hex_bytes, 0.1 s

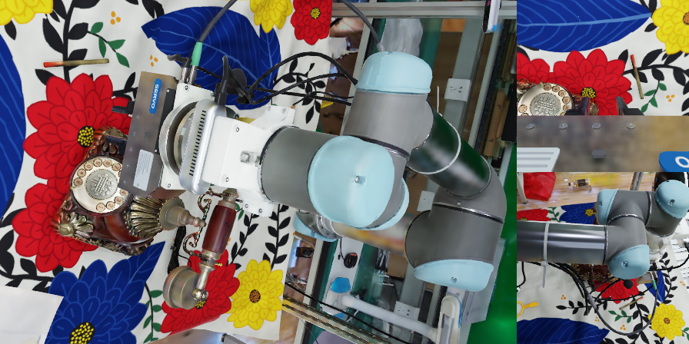R 359 518 -140, 3 100 1, 33 -2 94, 31. Camera 649, 75 58 -33, 61 -79 0

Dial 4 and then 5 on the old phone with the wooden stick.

75F8E78987F57BD7168C6
